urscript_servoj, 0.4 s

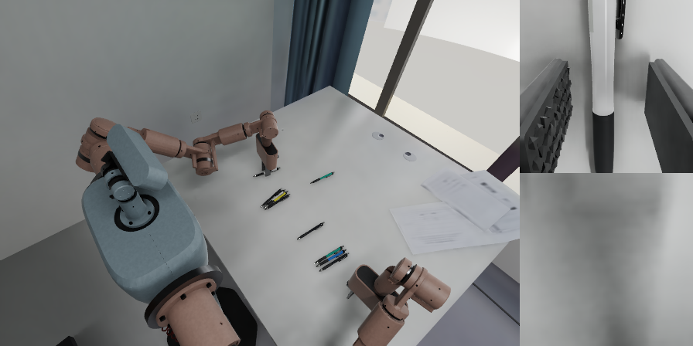R joints -53 65 89 -104 32 138 9, 423 -407 83, 0 1 -100, 2 -100 -1, 82. L joints -138 -101 117 -58 -13 105 -16, 565 266 20, 1 0 -100, -24 -97 0, 31. Camera 19 -404 1038, 39 51 -77, 80 -60 0
servoj([-0.9335, 1.1399, 1.5555, -1.8089, 0.5515, 2.4091, 0.1551]) # right
rq_move(1) # right
servoj([-2.4133, -1.7700, 2.0424, -1.0143, -0.2339, 1.8341, -0.2738]) # left
rq_move(158) # left

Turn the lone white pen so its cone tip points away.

rq_move(4) # right
servoj([-2.4181, -1.7387, 2.1094, -0.9958, -0.3013, 1.8061, -0.3035]) # left
rq_move(246) # left
